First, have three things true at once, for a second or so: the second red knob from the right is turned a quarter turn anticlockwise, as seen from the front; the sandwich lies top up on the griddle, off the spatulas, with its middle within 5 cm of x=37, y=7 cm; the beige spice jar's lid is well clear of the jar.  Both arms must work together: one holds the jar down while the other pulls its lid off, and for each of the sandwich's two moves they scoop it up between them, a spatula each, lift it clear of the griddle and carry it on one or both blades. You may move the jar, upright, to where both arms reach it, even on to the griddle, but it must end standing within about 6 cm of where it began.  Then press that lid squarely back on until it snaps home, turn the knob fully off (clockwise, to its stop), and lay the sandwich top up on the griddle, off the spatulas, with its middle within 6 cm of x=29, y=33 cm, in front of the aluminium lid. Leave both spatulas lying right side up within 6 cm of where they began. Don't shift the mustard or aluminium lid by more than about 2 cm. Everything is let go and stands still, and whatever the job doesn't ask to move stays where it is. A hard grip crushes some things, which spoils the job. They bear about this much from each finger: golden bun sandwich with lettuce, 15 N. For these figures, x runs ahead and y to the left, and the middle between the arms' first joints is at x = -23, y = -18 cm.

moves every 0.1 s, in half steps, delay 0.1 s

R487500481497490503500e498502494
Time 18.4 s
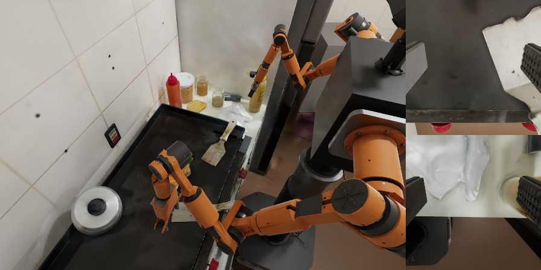C550 R564712504479597509535499594072e627693501 L471707327499600501536500593074e519679303

R453502426489460511500e490510474 L501504504
R423496369481432522500e484514452 L503504503
R410480329474420533500e482518441
R417462318474420538500e481516439
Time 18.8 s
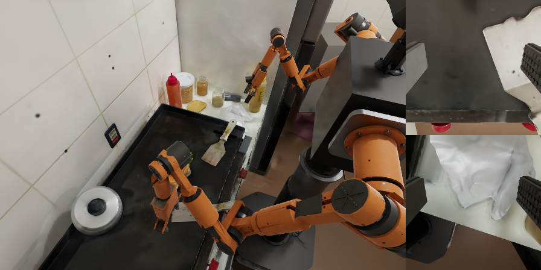C550 R552711486467594490498510600072e625695496 L471707327499600501536500593074e519679303

R438454340477436536500e482512447
R464464394484462525500e493508464
R489486455493486509500e496504484
R500500487
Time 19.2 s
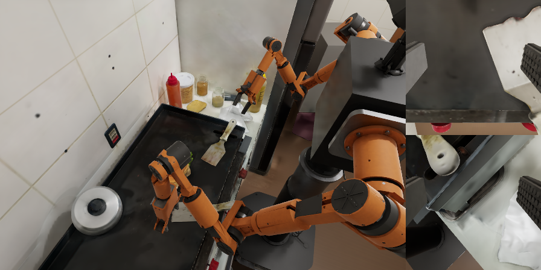C550 R541703459456582464457517589072e622697488 L471707327499600501536500593074e519679303

R500502494
R502502493
R502502493
R500500494
R500500496
hold
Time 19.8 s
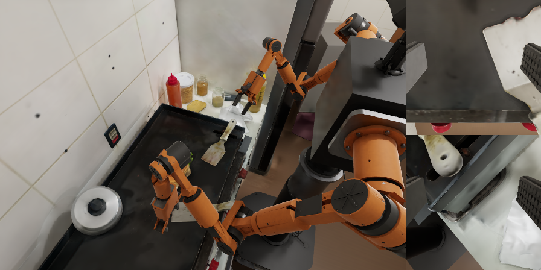C550 R541703459457582463457517589072e622697487 L471707327499600501536500593074e519679303

hold
R495500491499494503500e498500501
R482502470497480510500e501500504
R471504445496464518500e505500507
R464504426494456524500e505500509
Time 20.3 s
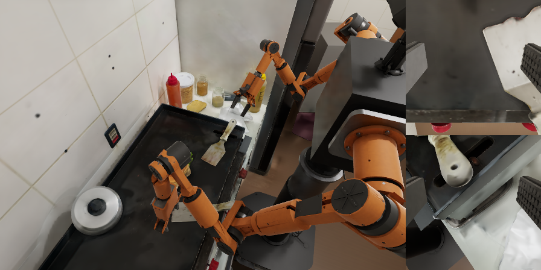C550 R538703453457579456445516582072e622697487 L472707327499600501536500593074e519679303

R463504418491454527500e505500509
R464504422490458529500e508500510
R469504435491468527500e510500509
R475504452492478520500e507500508
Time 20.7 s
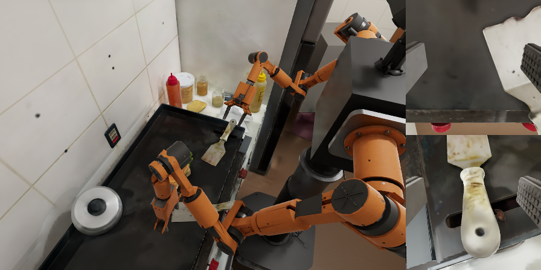C550 R529705435459565436417503556072e624697489 L472707327499600501536500593074e519679303

R486502473494488513500e504500505
R496500491498496505500e503500501
hold
hold
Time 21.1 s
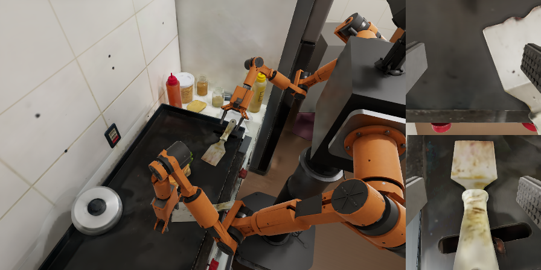C550 R527705431459561432414499552072e625697490 L472707327499600501536500593074e519679303

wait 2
L497498503e497498499
L491492510501500504500e491494493
L486484520505498507500e486490486
L483480530505498507500e480484480
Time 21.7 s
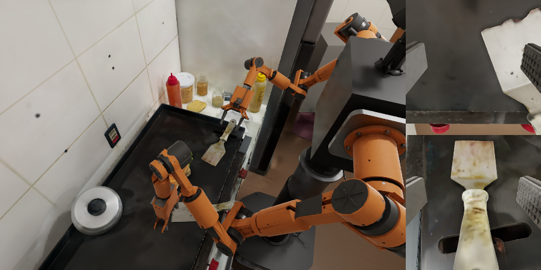C550 R527705431459561432414499552072e625697490 L471706329497600502535499594074e518678301

L482476537505498507500e471478474
L488472543507496508500e469474469
L496472546507496506500e467470463
L507476547507496502500e464464462
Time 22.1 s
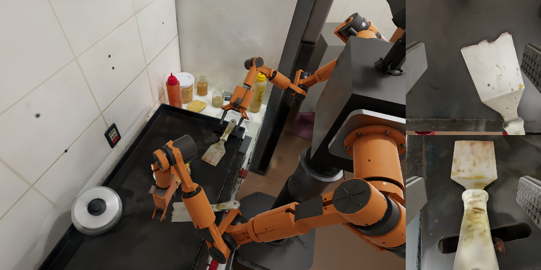C550 R527705431459561432414499552072e625697490 L468701338492599506532496595074e512673295

L521480545508496499500e465462458
L536486540504494494500e466458455
L549494529502492489500e467456457
L560500518501490487500e471456456
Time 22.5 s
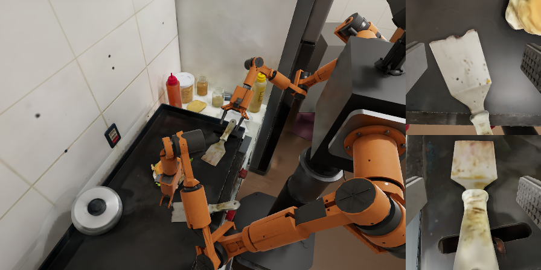C550 R527705431459561432414499552072e625697490 L474698347495599510526492596074e505665287

L569506508498488484500e473454457
L576508497492486479500e475454460
L580510485490484478500e478454463
L579510477490484478500e483460461
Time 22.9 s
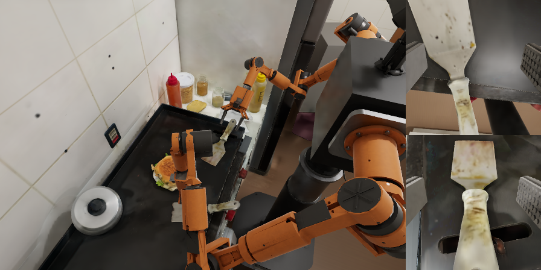C550 R527705431459561432414499552072e625697490 L492699348509599507512492599074e499655277

L573510473489484481500e487464466
L564508472489484483500e489468472
L553504476490486485500e493474477
L538502482491490488500e494482485
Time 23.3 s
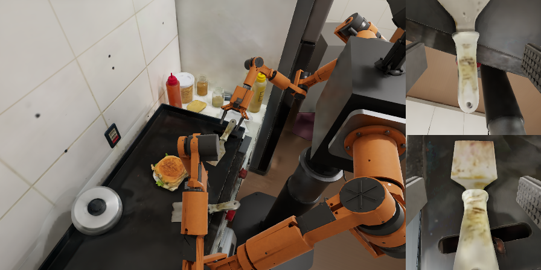C550 R527705431459561432414499552072e625697490 L505701343521598501500499600074e497649271

L521500488495496493500e496490491
L509500495e499496496
hold
hold
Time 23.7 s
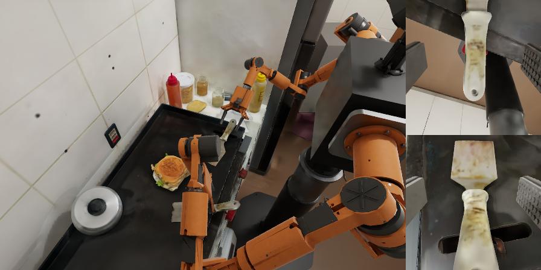C550 R527705431459561432414499552072e625697490 L509701341525597499497502600074e496647270

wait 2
R497510497500500500495 L498510501500500500494
R493520494500500500495 L496520501500500500494
R493522494499500498490 L496522500500500500490
R493522494499502498493 L496522500500500500494e515534507
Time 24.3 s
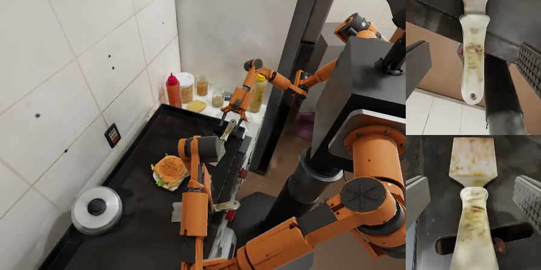C550 R527707431459561432414500552066e625698489 L508703341525597500497501600067e497648270

R493522492500502500492 L496524501500498500492e519540510
R493522492 L499524503500500500495
R492522490500500500495 L498524501500500500494
R494522489 L497524499
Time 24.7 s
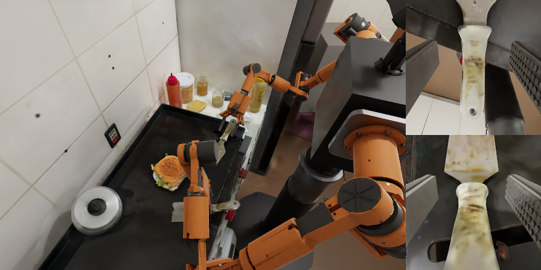C550 R525712429459561433415500552057e626699488 L507708341525597500496501600058e499653270

R494520489 L497524499
R493520488 L498522501e515528507
R493520488 L500522500e517530506
R494518489 L502524499
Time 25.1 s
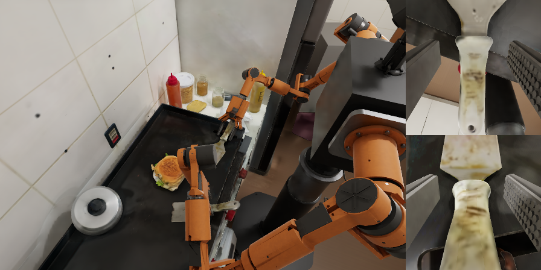C550 R523717427459561433415500552055e627699486 L507713341525597500496501600056e501657270

R498510494 L500514500
L500512500500500500494
L500518500500500500494
L500512500
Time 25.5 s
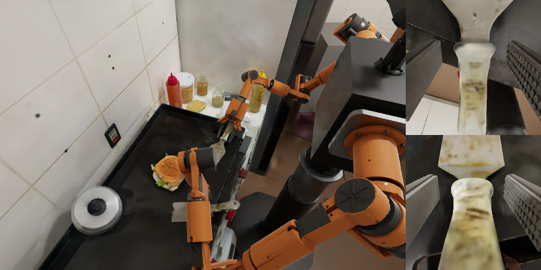C550 R523718426459561433415500552055e627699485 L507717341525597500496501600050e503660270

Le507512506
Le507512506
R500500500500500500460 L500502500500500500460
R499500498500500500460 L500502500500500500460
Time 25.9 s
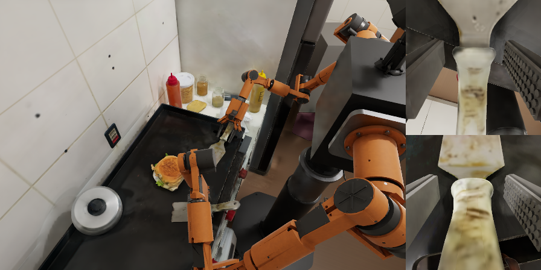C550 R523718426459561433415500552049e627699485 L507718341525597500495501600043e504661271

R500500500500500500460 L500500500500500500463
R500500500500500500467 L499500498500500500465
R500500500500500500467 L500500500500500500465
R500500500500500500467 L500500500500502500465
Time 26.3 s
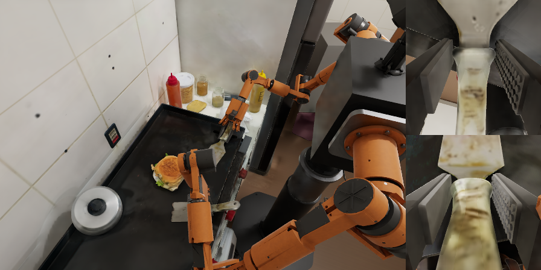C550 R523718426459561433415500552034e627699485 L506718341525597500495501600035e504661271

R500492500 L500492500
R500484500 L500484500
R500480500 L500480500
R500480500 L500478500
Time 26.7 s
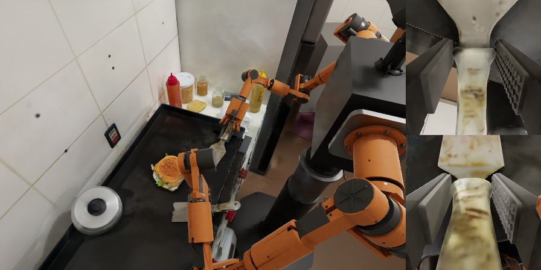C550 R523717426459562433415500552034e626699485 L507717341525597499496502600035e504661271

R500480500 L498480501
R500478500 L498480501
R498478501 L500480500
R497480499 L500482500
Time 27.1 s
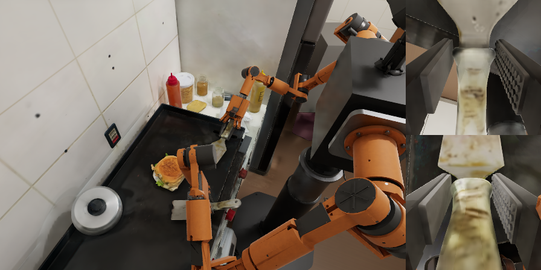C550 R523713426459562433414500552034e625699485 L507712341525597499496502600035e502659272

R499490498 L500490500
hold
hold
hold
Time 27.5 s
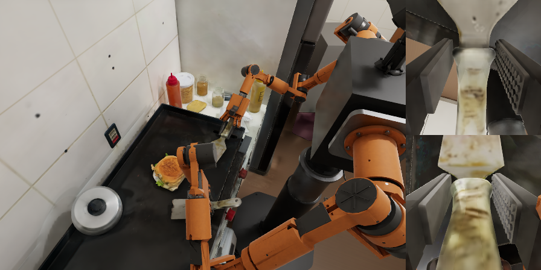C550 R523711426459562433414500552034e622698486 L507710341525597499496502600035e502658272

R484500508e485496499
R443504525506500498490e444484498
R404504540513498495490e397466494
R387494540515496494490e372448490
R394482531514494493490e374438489
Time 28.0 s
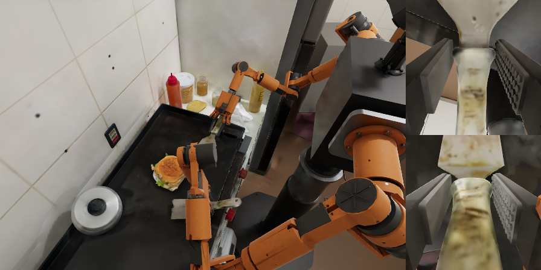C550 R506712433463568437414499551034e606692484 L507710341525597499496502600035e502658272

R420478519510492492490e395438488
R452482507507494495490e434458490
R481492501e475482496
hold
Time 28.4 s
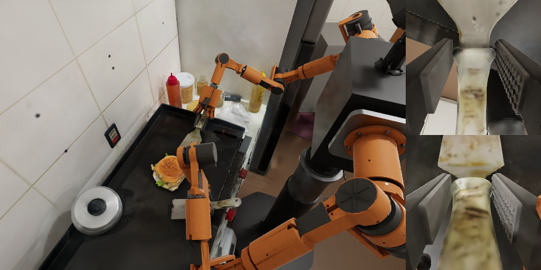C550 R494709436467573440412500548034e590683483 L507710341525597499496502600035e502658272

hold
hold
hold
hold
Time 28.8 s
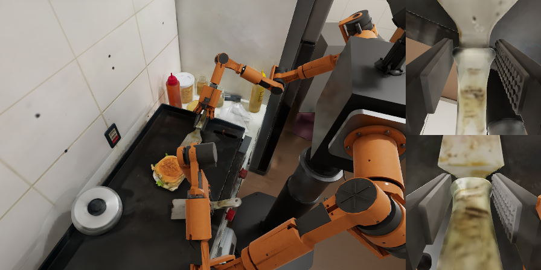C550 R494709436468573440412500547034e590683483 L507710341525597499496502600035e502658272

hold
L497500499e500500500
L493500498501504502490e500498500
L483502496501510504490e498498501
L476502492501514504490e497496503
L471502490500518504490e495494504
L463502488500522504490e494492507
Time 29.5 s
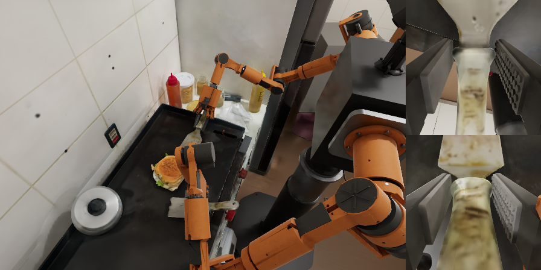C550 R494709436468573440412500547034e590683483 L504710340523597498506501600035e501657272

L459500488500524504490e495494504
L456500485500526506490e495492504
L452500481500530506490e494492502
L452500480500530504490e493492505
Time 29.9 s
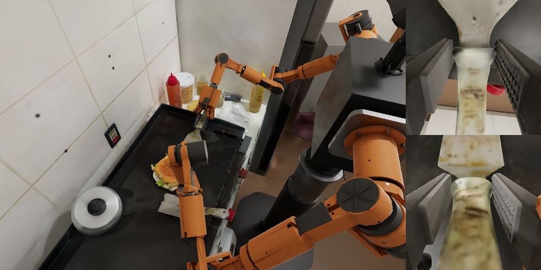C550 R494709436468573440412500547034e590683483 L495711336519598494526501596035e500656273

L451498478497530503490e494490507
L450496476497532503490e492490507
L452494475497534503490e494490507
L453494473496534501490e494490507
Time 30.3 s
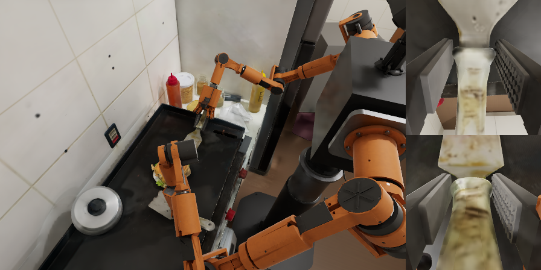C550 R494709436468573440412500547034e590683483 L484710331514598488550503586035e499654274

L455494472496532500490e494490507
L460494472496530500490e494490507
L462492474495528498490e493490505
L465492475495526498490e494490507
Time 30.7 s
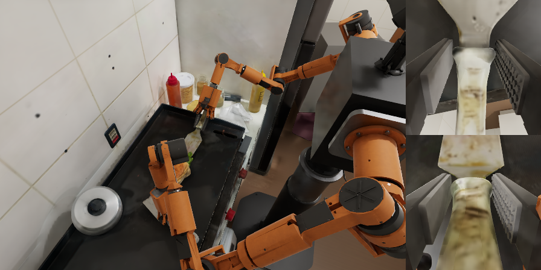C550 R494709436468573440412500547034e590683483 L474709324510598481573506568035e498652275

L470492477495524498490e495492504
L474492478495522498490e497494503
L478492481497518499490e496494501
L484496485497514499490e498496501
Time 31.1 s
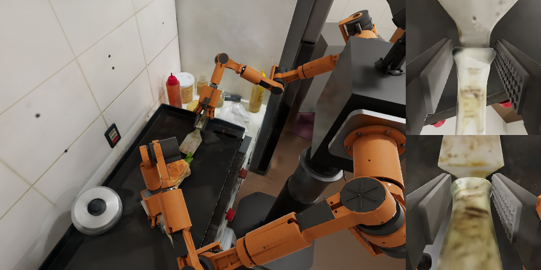C550 R494709436468573440412500547034e590683483 L469707320509597477583506556035e497650276

L488496490497510497490e497496503
L493498494499506498490e499498503
Le499500498
hold
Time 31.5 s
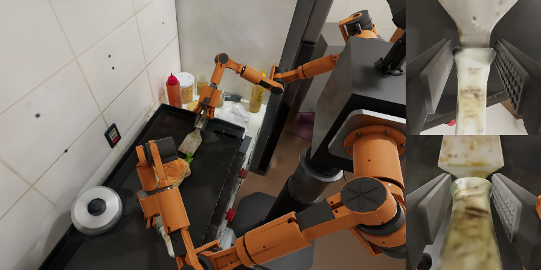C550 R494709436468573440412500547034e590683483 L466707318508597475586506550035e496650276

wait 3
L498500501498504501490e500500504
L492502501498512501490e500504511
L484504504497522499490e501508519
L479504506495532498490e502510527
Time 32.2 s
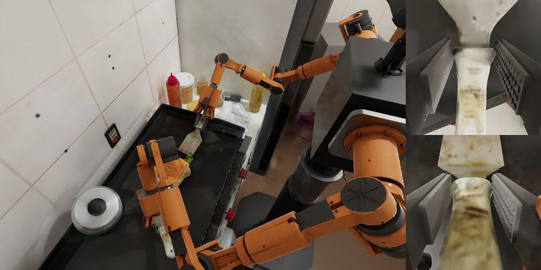C550 R494709436468573440412500547034e590683483 L464707318506596473591506541035e497650278

L478504508493538498490e502512533
L478504508490540497490e503514535
L478504508490542495490e503514537
L478502510490542495490e505514537
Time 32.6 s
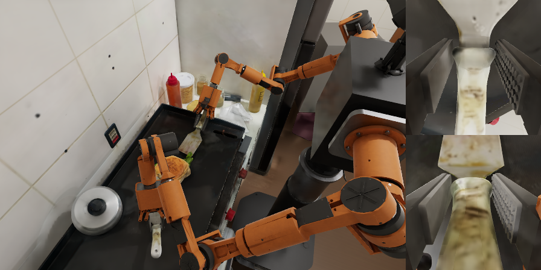C550 R494709436468573440412500547034e590683483 L459707320499595468599506515035e497652284

L482500509490538495490e506514534
L486500507490530497490e506512528
L489500506492522496490e504508522
L493498505495514498490e501504515
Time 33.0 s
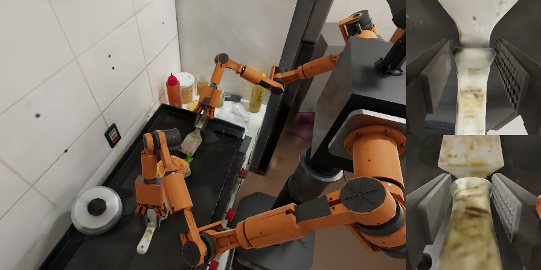C550 R494709436468573440412500547034e590683483 L455707321493592461599501486035e498655291

Le500502506
hold
hold
hold
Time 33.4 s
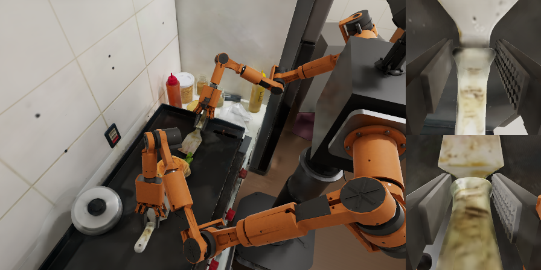C550 R494709436468573440412500547034e590683482 L455707322493592460599501484035e498656292

hold
R495504493 L500510504
R490508485 L499520509
R487508481 L500522511
R487508483 L499522513
R490504485 L500516517
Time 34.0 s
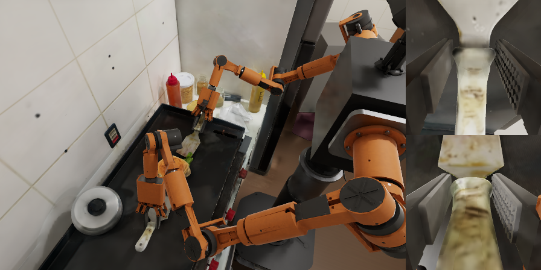C550 R492711433468573440412500548034e589682481 L455711323493591460599501484035e499657294

R493502486 L502510523
R494502489 L505506524
R495500491 L505502526
R495500491 L503500526
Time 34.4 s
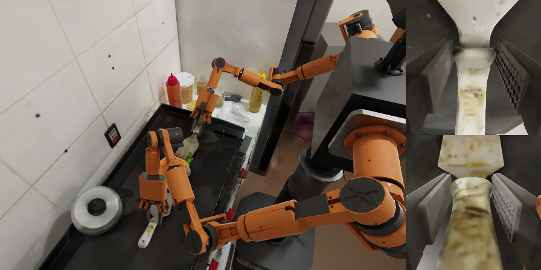C550 R491711430468573440412500547034e588682479 L456713328493591460599500484035e499657297

R495500491 L503500526
R495500491 L503498526
R495500491 L505500526
R496500491 L505500526
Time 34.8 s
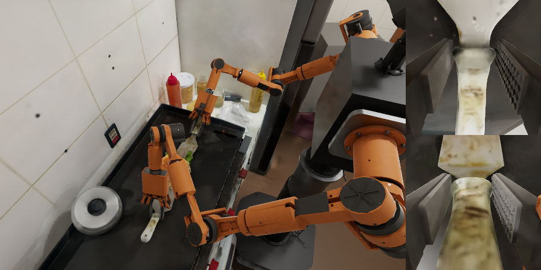C550 R489711428468573440412500547034e587681478 L457714333493591459599500484035e500657303

R496498491 L504500528
R494498489 L504500528
R494500489 L505500526
R495500491 L503498526
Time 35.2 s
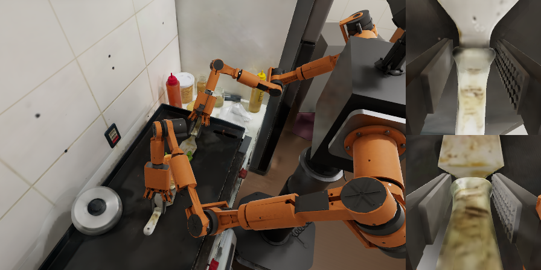C550 R488711427468573440412500547034e586681477 L458714338493591459599500484035e500657307

R495502491 L503500526
R497512493 L504500522
R499522496 L502500516
R498516488 L501500515
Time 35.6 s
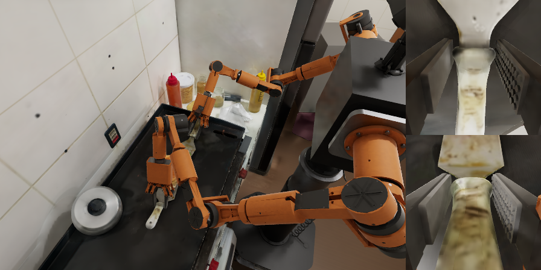C550 R487713425467573440412500548034e586681475 L459714343494591459599500484035e500656312

R496506478 L502498512
R497502474 L502500512
R497500474 L502500510
R497500474 L502500510
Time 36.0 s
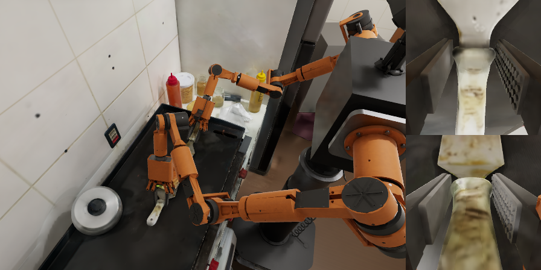C550 R486714421467573440412500548034e585681473 L460714346494591459599499484035e501655314

R495500476 L502500510
R497500486 L500498506
R500488494 L500490504
R499478496498500501490 L499480503502500499490
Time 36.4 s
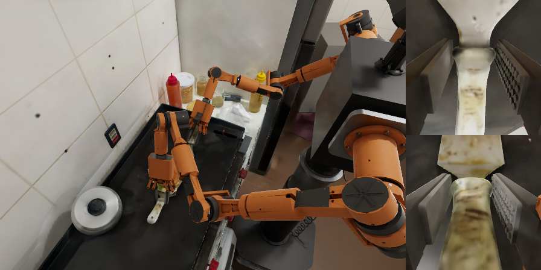C550 R486714417468573440412500548034e585681471 L460714347493591460599500483035e501655315

R499474498 L500476500
R500474500496500501490 L500476500502500499490e500500500
R500474500 L500476500504500500490
R500474500 L500474500
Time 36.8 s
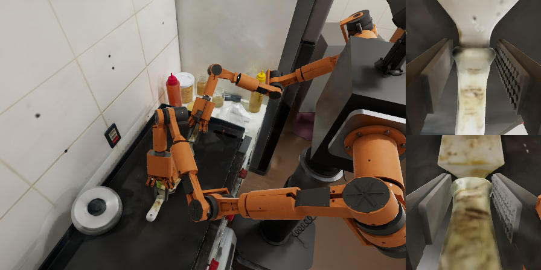C550 R486709416468572439412501547034e584680471 L460708348493592462599500483035e500653315

R500472500498500501490 L500476500
R498474501 L500476500502500499490
R498486501 L499484498
R500494500 L497496499
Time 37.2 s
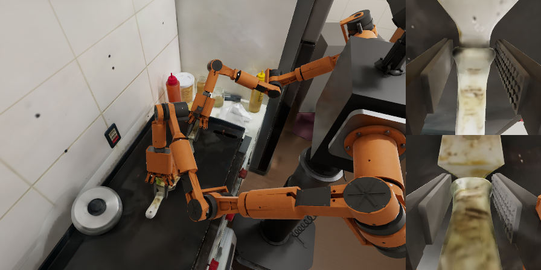C550 R486704416467571438412501547034e583679472 L460704348493593463599500484035e500652315

hold
hold
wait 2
R488502496 L490500497
R478502491 L480502492
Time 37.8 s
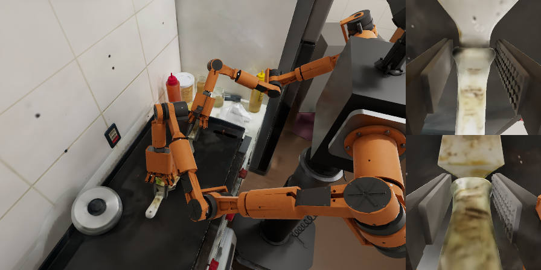C550 R485704416467571438412501548034e582678471 L460704348494593463599500483035e499651315

R475500490 L475502490
R475502490 L475502490
R475502490 L475502490
R475502490 L475502490
